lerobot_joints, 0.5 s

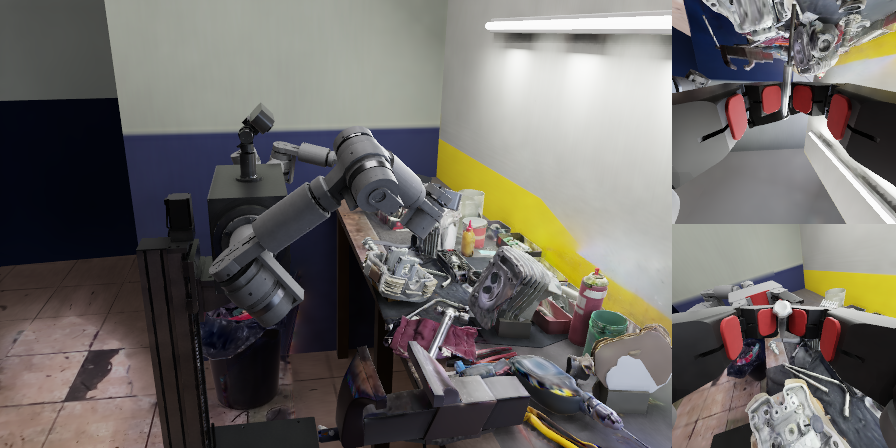R joints 37 80 116 85 69 48 -112, 546 139 274, 16 95 -27, 94 -23 -25, 2. L joints -17 18 26 -96 -5 -55 96, 538 149 247, 21 -97 -10, 98 21 1, 2. Torso joints 580. Base. Head 0 45. Camera 104 -1324 724, 14 93 -34, 99 -15 0
{"right_j1.pos": 37.4, "right_j2.pos": 80.2, "right_j3.pos": 116.4, "right_j4.pos": 84.9, "right_j5.pos": 69.1, "right_j6.pos": 48.1, "right_j7.pos": -112.0, "right_grip.pos": 2, "left_j1.pos": -17.1, "left_j2.pos": 18.4, "left_j3.pos": 26.4, "left_j4.pos": -95.6, "left_j5.pos": -4.5, "left_j6.pos": -55.2, "left_j7.pos": 96.3, "left_grip.pos": 2, "t1.pos": 580.3, "forward.pos": 0.0, "left.pos": 0.0, "turn_left.pos": 0.0, "pan.pos": 0.0, "tilt.pos": 45.0}

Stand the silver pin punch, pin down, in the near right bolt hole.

{"right_j1.pos": 37.4, "right_j2.pos": 80.0, "right_j3.pos": 116.3, "right_j4.pos": 84.8, "right_j5.pos": 69.1, "right_j6.pos": 48.0, "right_j7.pos": -112.2, "right_grip.pos": 0, "left_j1.pos": -17.0, "left_j2.pos": 18.0, "left_j3.pos": 26.4, "left_j4.pos": -95.5, "left_j5.pos": -4.4, "left_j6.pos": -54.8, "left_j7.pos": 96.1, "left_grip.pos": 81, "t1.pos": 580.3, "forward.pos": 0.0, "left.pos": 0.0, "turn_left.pos": 0.0, "pan.pos": 0.0, "tilt.pos": 45.1}
